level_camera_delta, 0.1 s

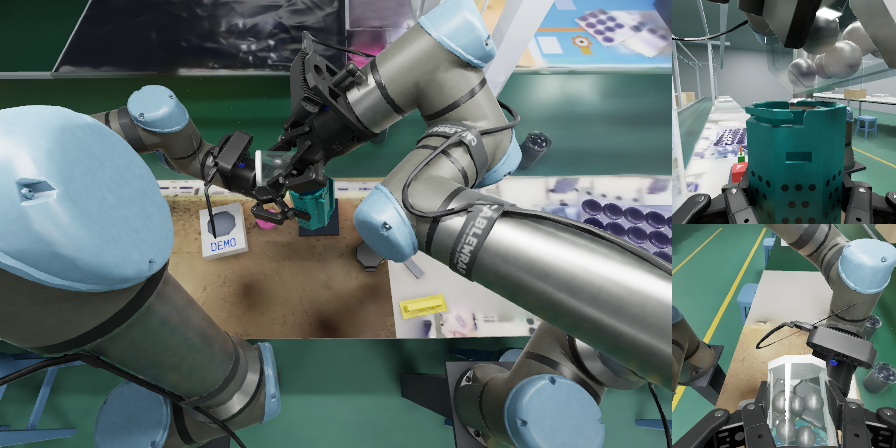R -99 411 283, -76 65 -7, -9 0 100, 53. L -43 516 283, 93 0 -37, -37 0 -93, 69. Camera 749, -1 91 41, 100 1 0

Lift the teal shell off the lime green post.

R505497501499500511460 L500500500500500500460
